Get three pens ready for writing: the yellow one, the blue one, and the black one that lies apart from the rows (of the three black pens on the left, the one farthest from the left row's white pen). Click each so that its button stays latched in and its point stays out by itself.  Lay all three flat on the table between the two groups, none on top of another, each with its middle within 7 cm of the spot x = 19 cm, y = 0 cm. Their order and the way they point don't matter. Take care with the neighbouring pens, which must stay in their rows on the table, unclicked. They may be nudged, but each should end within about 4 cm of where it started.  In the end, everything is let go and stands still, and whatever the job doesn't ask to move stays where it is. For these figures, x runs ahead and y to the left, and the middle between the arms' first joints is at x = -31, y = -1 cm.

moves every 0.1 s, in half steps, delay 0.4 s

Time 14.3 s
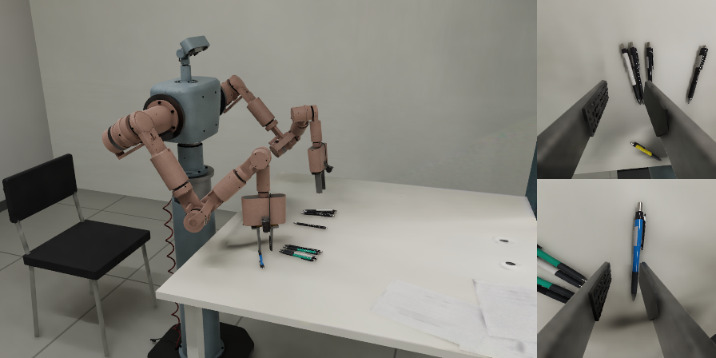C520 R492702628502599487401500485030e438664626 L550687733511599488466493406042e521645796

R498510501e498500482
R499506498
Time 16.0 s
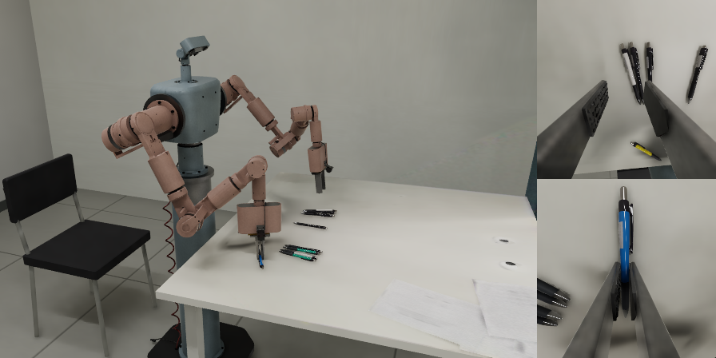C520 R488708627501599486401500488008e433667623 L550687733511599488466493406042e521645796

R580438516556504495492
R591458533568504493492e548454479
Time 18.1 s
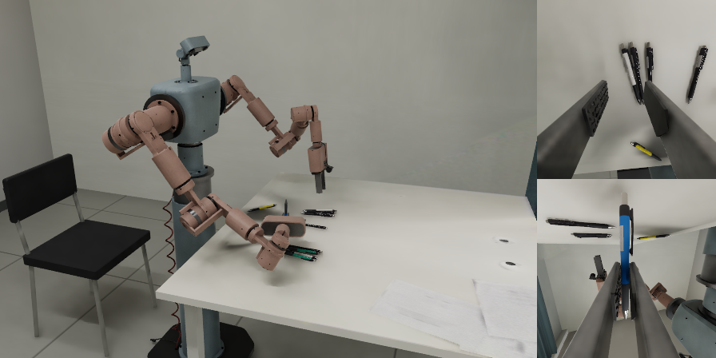C520 R512687669508520598400500508008e448657625 L550687733511599488466493406042e521645796

R500512500
R500512500
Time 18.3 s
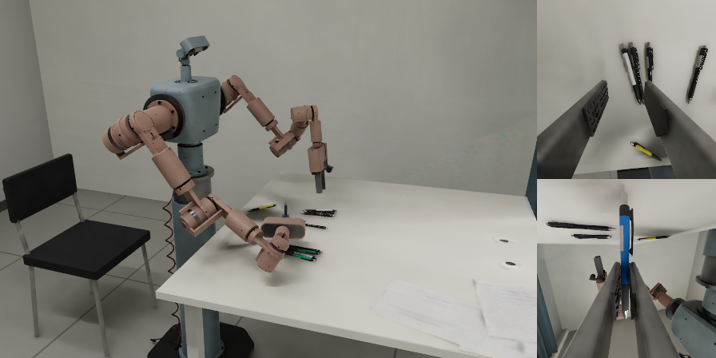C520 R511689668508519598400500509008e448657624 L550687733511599488466493406042e521645796

R500512500
R499508498
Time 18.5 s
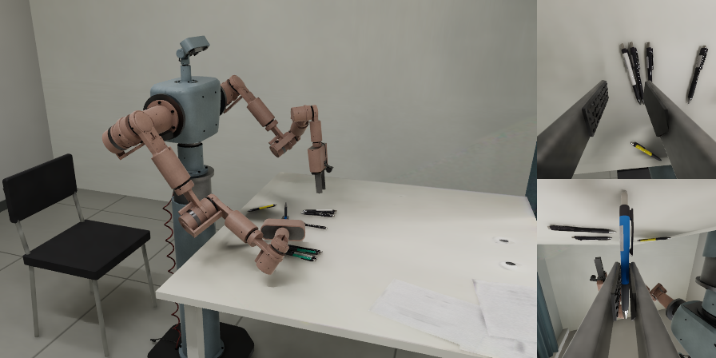C520 R511691668508519598400500509008e448657623 L550687733511599488466493406042e521645796

R501506497
R502508499
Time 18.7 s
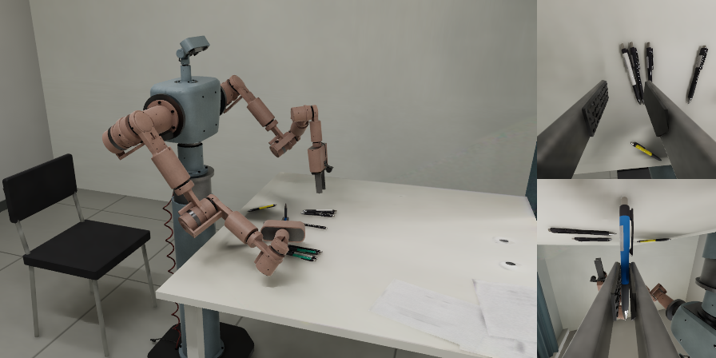C520 R511691668508519598400500509008e448657623 L550687733511599488466493406042e521645796

R502508499
R500506500
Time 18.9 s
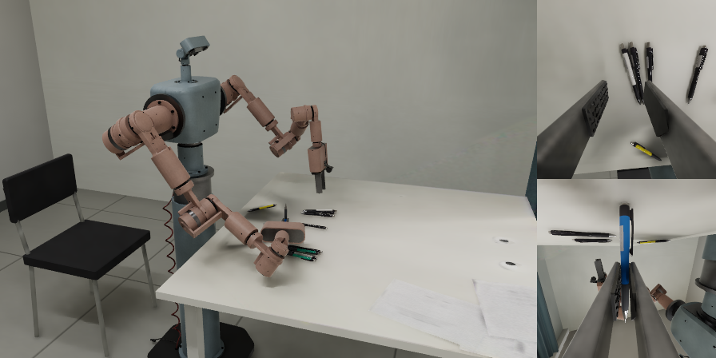C520 R511692668508519598400500509008e448657622 L550687733511599488466493406042e521645796

R501504497
R502496499
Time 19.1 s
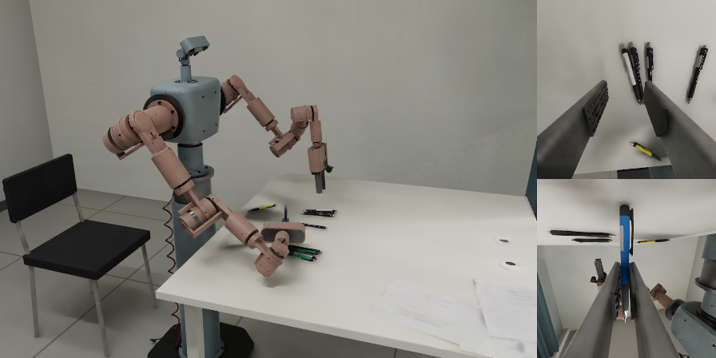C520 R512692668508518598400499508008e448657622 L550687733511599488466493406042e521645796

R500488500
R501478502
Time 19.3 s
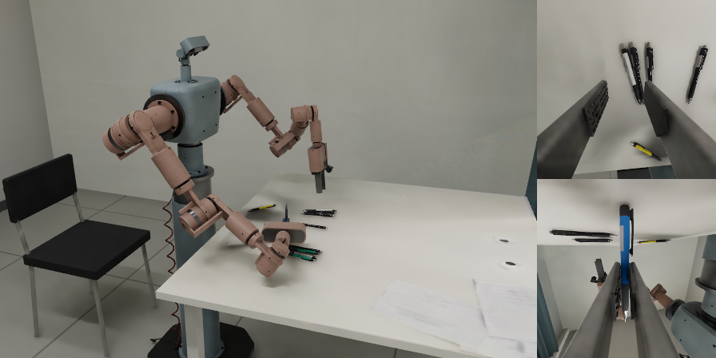C520 R512692668508519598400500508008e448656621 L550687733511599488466493406042e521645796

R501472502
R499476503
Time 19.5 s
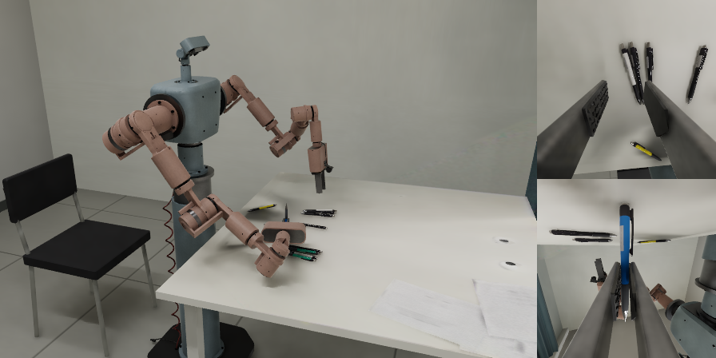C520 R512692668508519598400500508008e448656621 L550687733511599488466493406042e521645796

R499480503
R501490502
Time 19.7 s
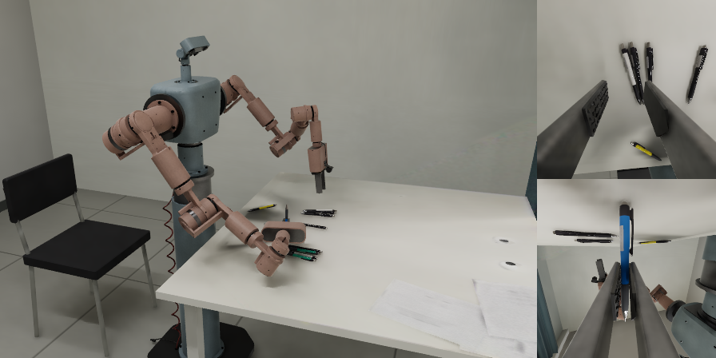C520 R512692667509520598400500509008e448657622 L550687733511599488466493406042e521645796

hold
hold
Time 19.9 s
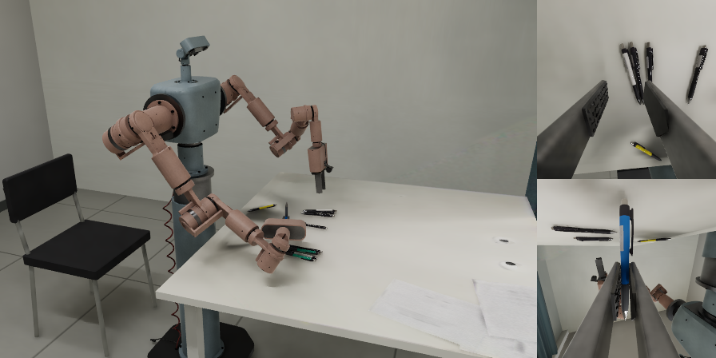C520 R512689667508521598400500509008e448657624 L550687733511599488466493406042e521645796

hold
R500484500499498498492
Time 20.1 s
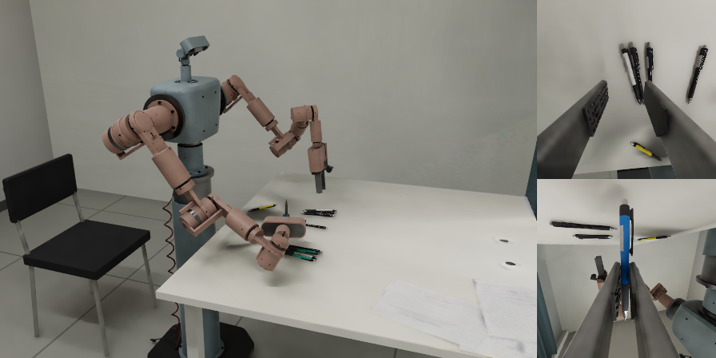C520 R512687667508521597400500509008e448657624 L550687733511599488466493406042e521645796

R501466502
R507472514480484486492
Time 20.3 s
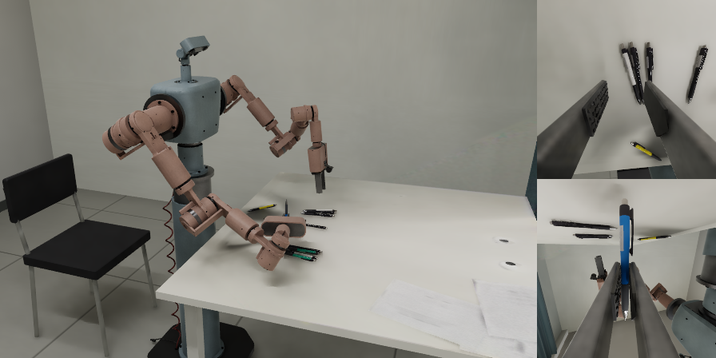C520 R512687668508521597400500509008e448657625 L550687733511599488466493406042e521645796

R513484525461472474492
R520494525452466468492
R520508525451462464492
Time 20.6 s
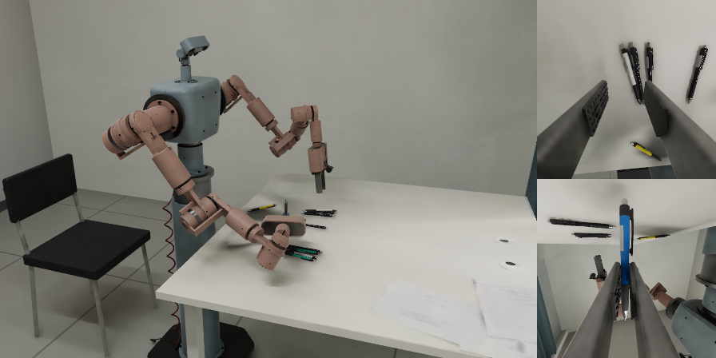C520 R512686668508521598400500508008e448657625 L550687733511599488466493406042e521645796

R518516521449462465492
R518520519449464465492
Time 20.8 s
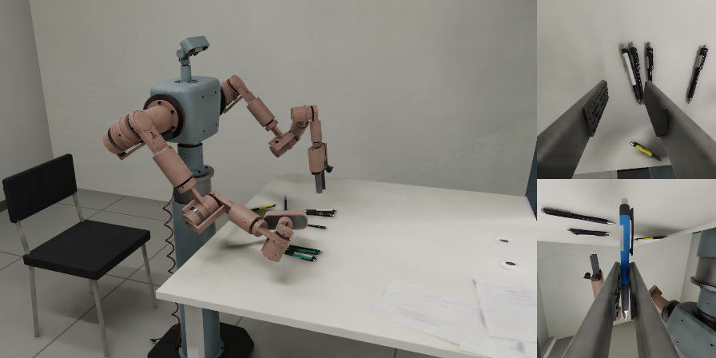C520 R512683670502529596400507500008e451654626 L550687733511599488466493406042e521645796

R518524515449462465492e516470515
R519526510449462465492e511476513
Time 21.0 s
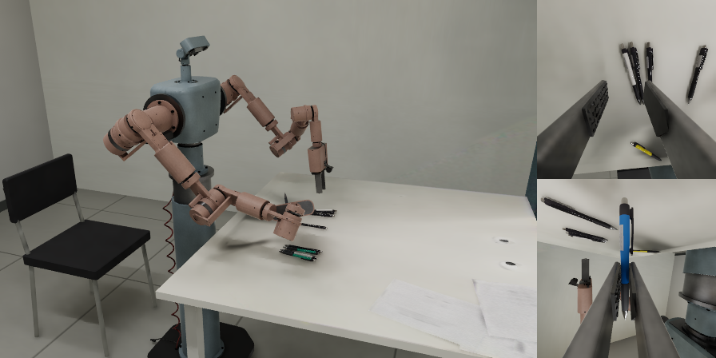C520 R514683672495546589403518485008e455649627 L550687733511599488466493406042e521645796

R520530501449462465492
R521534499449462465492
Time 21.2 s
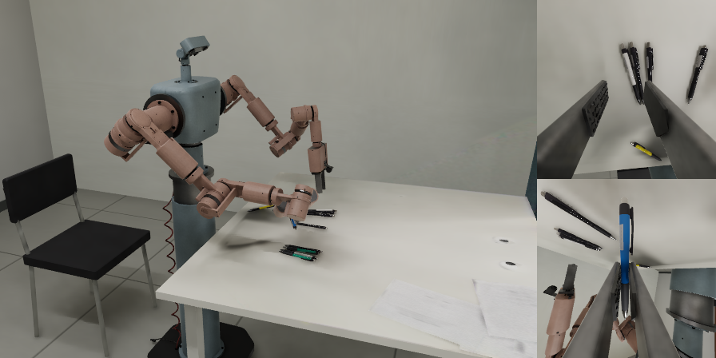C520 R516686674490562578409526467008e458644629 L550687733511599488466493406042e521645796

R523534494449462465492
R526534491449462465492
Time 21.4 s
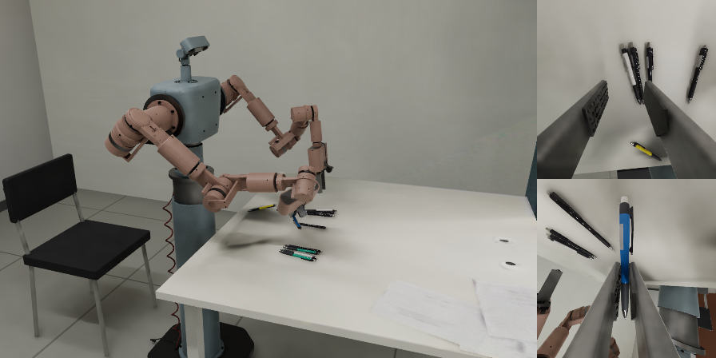C520 R518689676489577563418529450008e459641631 L550687733511599488466493406042e521645796

R529538485451464464492
R532540482452464466492e490512495
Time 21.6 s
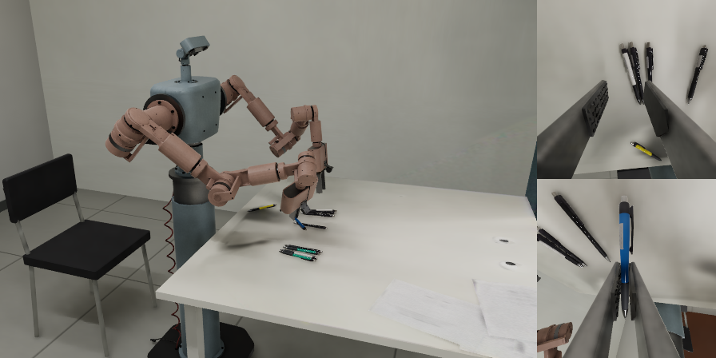C520 R520692676492589546431528434008e460640633 L550687733511599488466493406042e521645796

R519548489470478481492e493510488
R508550493488492491492
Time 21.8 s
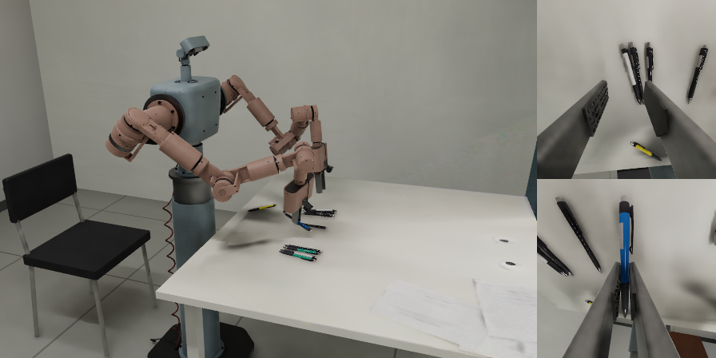C520 R522696674499596528444522420008e459640636 L550687733511599488466493406042e521645796

R501536496
R497522499
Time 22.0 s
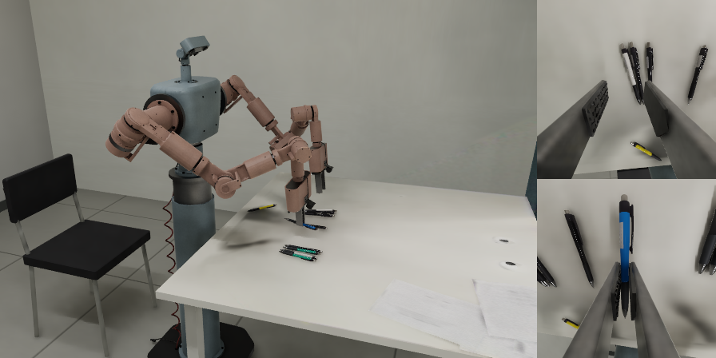C520 R527701673512599506462511408008e458641637 L550687733511599488466493406042e521645796

R499510498
Re504494492
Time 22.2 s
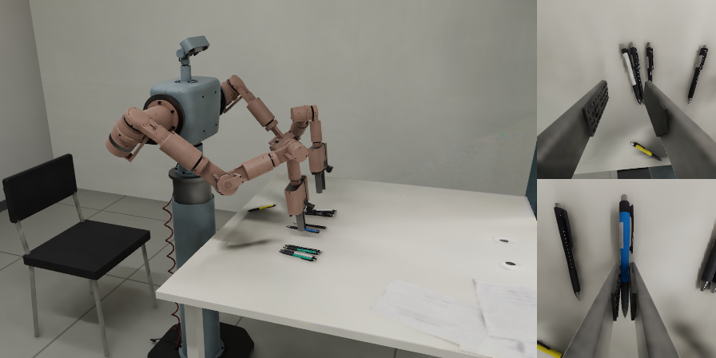C520 R528704673515599503466508406008e457642637 L550687733511599488466493406042e521645796

Re504494494
hold
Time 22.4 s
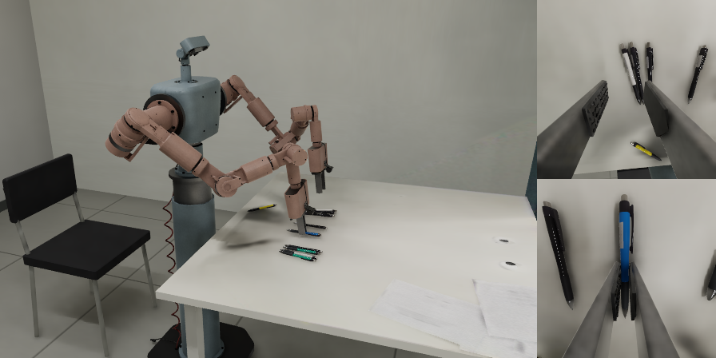C520 R528707672516599502466508406008e456643637 L550687733511599488466493406042e521645796

hold
hold
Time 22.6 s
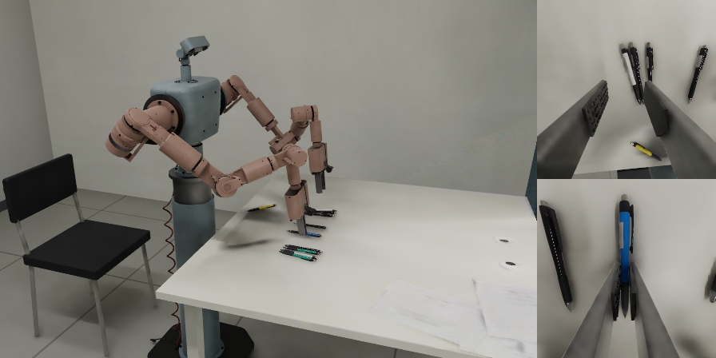C520 R528708672516599502466507406008e456644636 L550687733511599488466493406042e521645796

R500498500500500500534
R500496500500500500534
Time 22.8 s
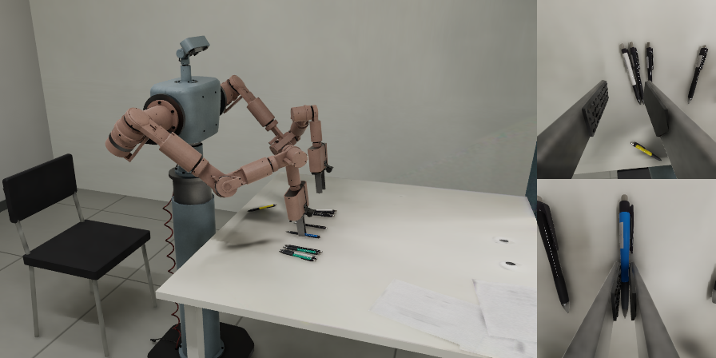C520 R528708672516599502466507406008e456644636 L550687733511599488466493406042e521645796

R498480501500500500516
R493466498
R480446520499490496500
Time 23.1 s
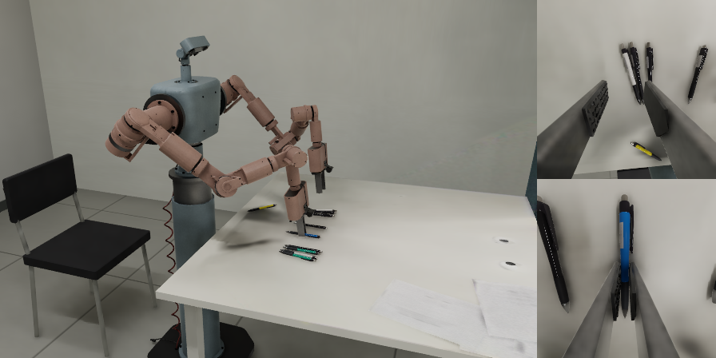C520 R528708673516599502466508406017e456644636 L550687733511599488466493406042e521645796

R464430541499482490500e503496486
R448456574498472484500e488516490
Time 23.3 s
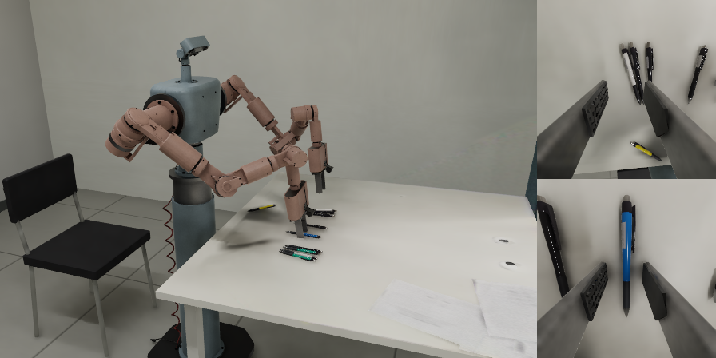C520 R528708673516599502466508406041e457643636 L550687733511599488466493406042e521645796

R439486596498460477500
R432498607498458477500
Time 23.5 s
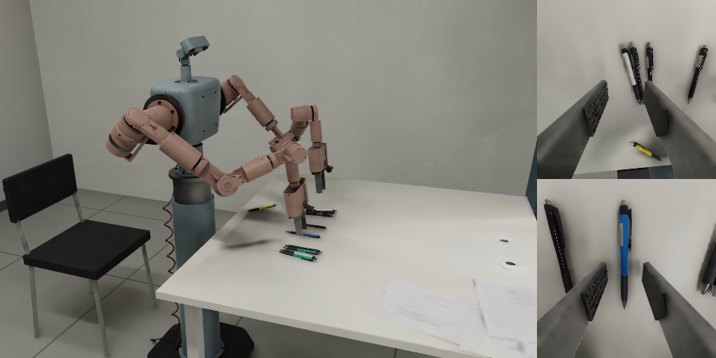C520 R526704672516599502467507406041e457643635 L550687733511599488466493406042e521645796

R431500610498458477500
R430498612499458475500
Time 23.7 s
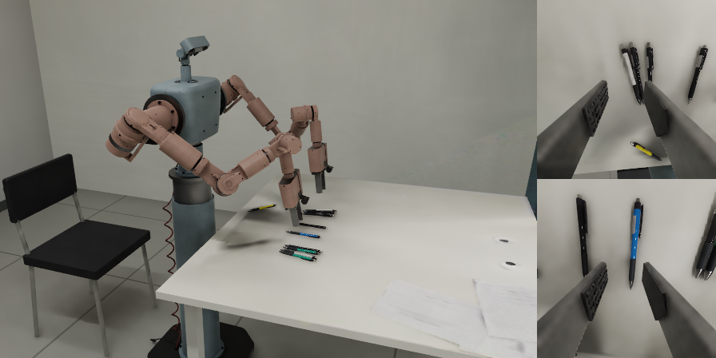C520 R522695681524597503478509403041e456644634 L550687733511599488466493406042e521645796

R431498610500458477500
R429498610498458477500e488510521
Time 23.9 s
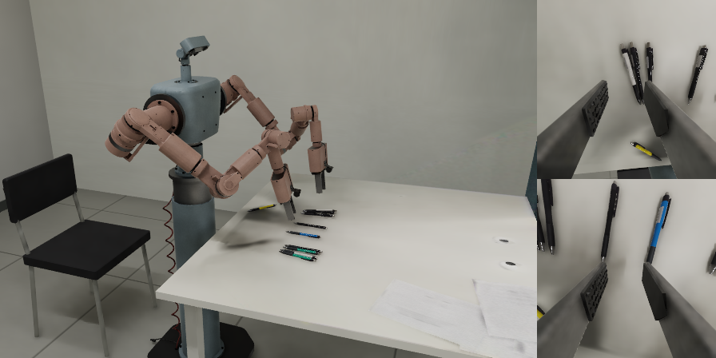C520 R516695688529596505490509401041e454647635 L550687733511599488466493406042e521645796

R429496610498458475500e492504526
R435502604498460477500
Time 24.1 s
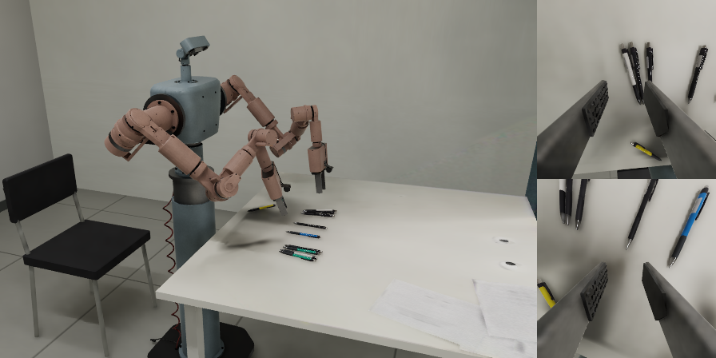C520 R509695700536593510506508401041e451650637 L550687733511599488466493406042e521645796

R440508598499464479500
R463522558500478487500
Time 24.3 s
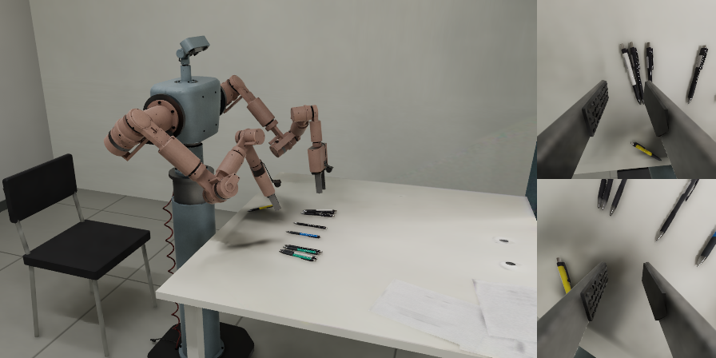C520 R502695712542590516522507403041e449652639 L550687733511599488466493406042e521645796

R484534521501492496500
R496524501
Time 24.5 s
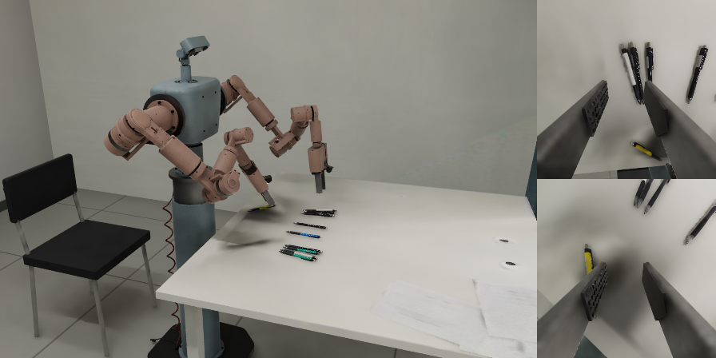C520 R495695723547586522537503407041e448653642 L550687733511599488466493406042e521645796

R498508501
hold
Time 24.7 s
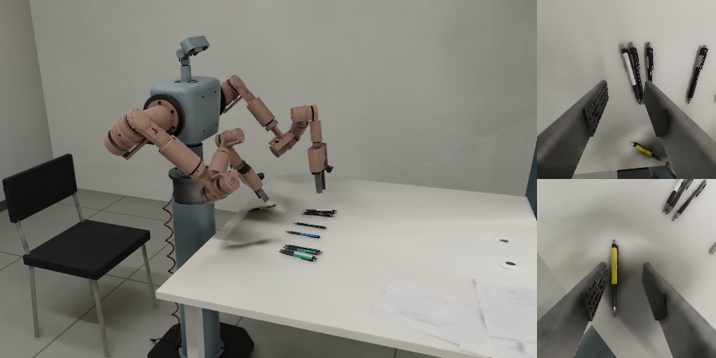C520 R490695733550582528548500412041e446654645 L550687733511599488466493406042e521645796

hold
R492518501500500500484
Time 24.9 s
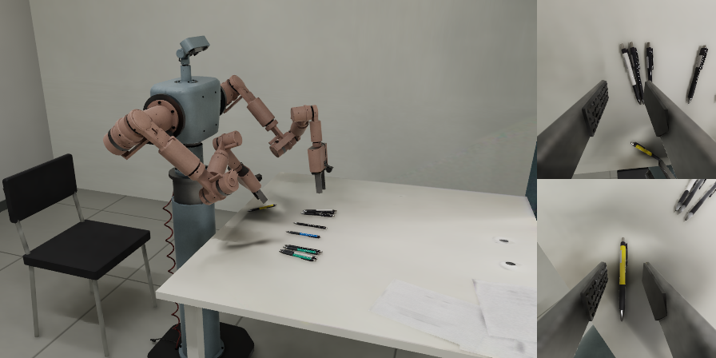C520 R489698734550582529550500413041e445655645 L550687733511599488466493406042e521645796

R485536501500500500484
R487538500501500502494
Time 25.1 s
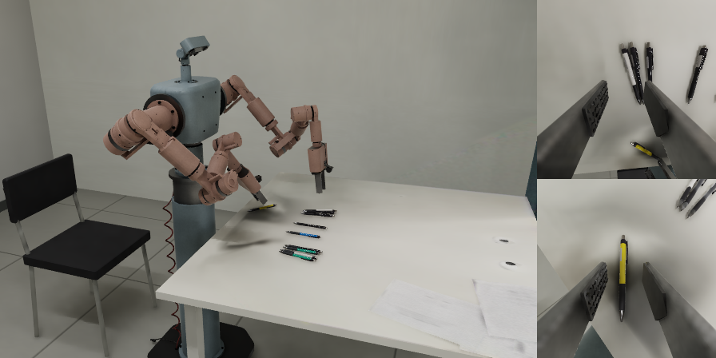C520 R488699734550582529550499414041e445655645 L550687733511599488466493406042e521645796

R496534499
R498524501
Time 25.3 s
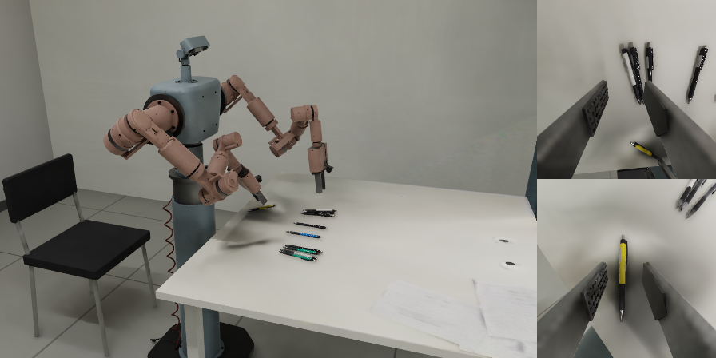C520 R488700735550581529550500413036e444656645 L550687733510599488466493406042e521645796

R498514501e485514505
R500504500e486512507
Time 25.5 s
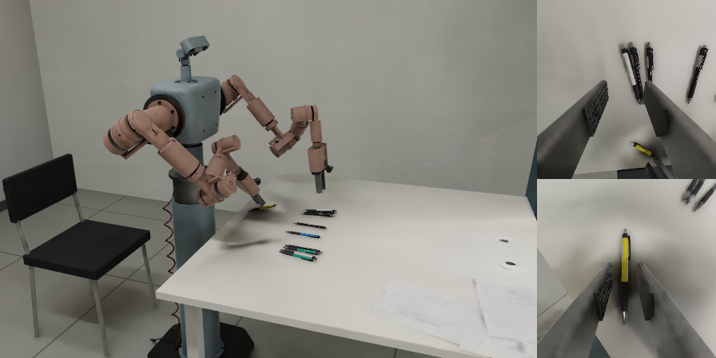C520 R487703735550581529550500413027e443657644 L550687733510599488466493406042e521645796

hold
hold
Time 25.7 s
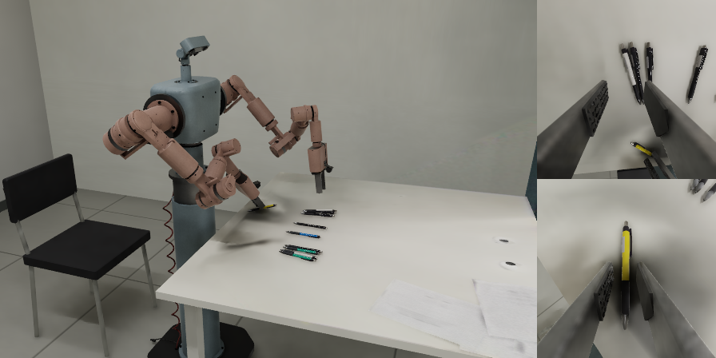C520 R487706735550582529550500413027e442659643 L550687733510599488466493406042e521645796

hold
hold
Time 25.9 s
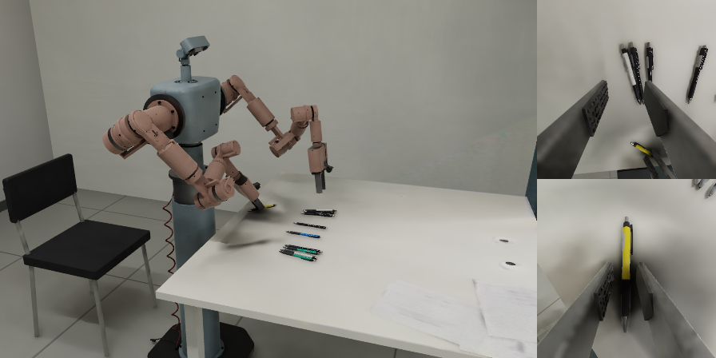C520 R487708735550582529550500414026e440660644 L550687733510599488466493406042e521645796

hold
R500498500500500500474
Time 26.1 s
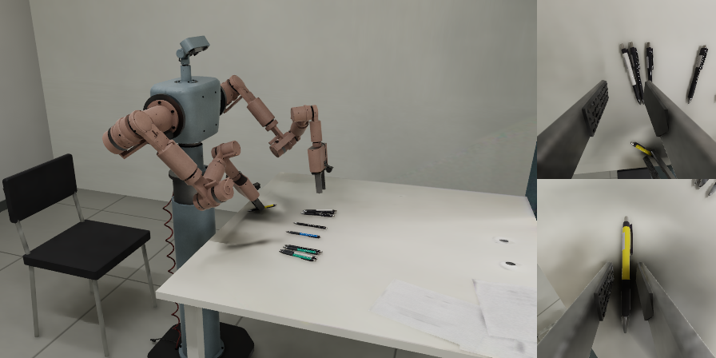C520 R487708735550582529550500413026e440660644 L550687733510599488466493406042e521645796

R500498500500500500474
R500500500500500500492
R500500500500500500493
R500500500500500500493
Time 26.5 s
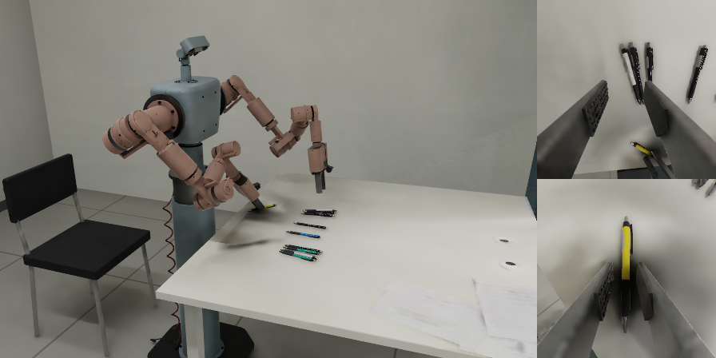C520 R487708735550582529550500413017e440660644 L550687733510599488466493406042e521645796

R499484496502508506493
R498466494506514511493
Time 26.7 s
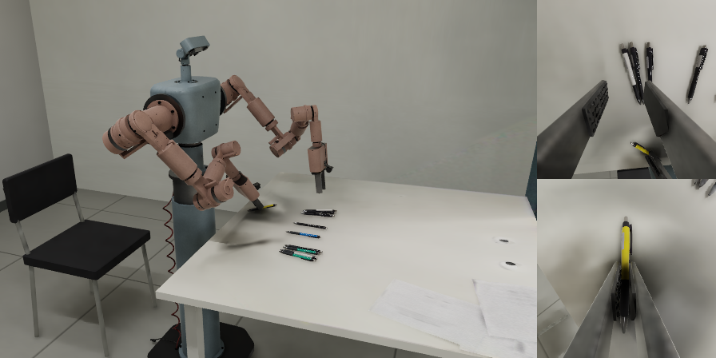C520 R487708735550582529550500413008e440660644 L550687733510599488466493406042e521645796

R499448492515526524493
R499436492524538536493
R502450493528544543493
R506468498531546544493
